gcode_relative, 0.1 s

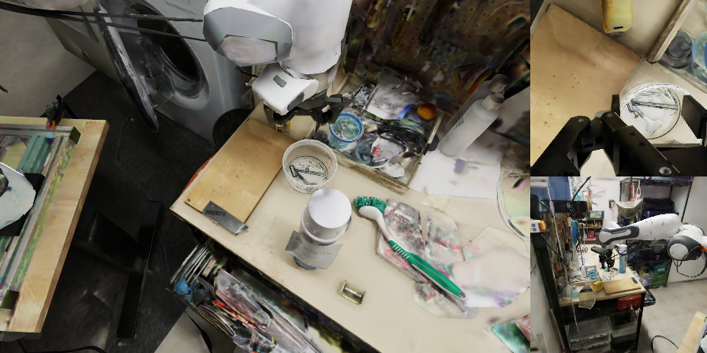R 736 100 121, 3 11 -99, 100 3 4, 61. Camera 687 -285 651, -3 45 -89, 100 6 0

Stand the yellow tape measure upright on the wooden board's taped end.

G91 G1 X-2.5 Y7.4 Z-1.7 A0.6 B0.2 C0.6 S61.2
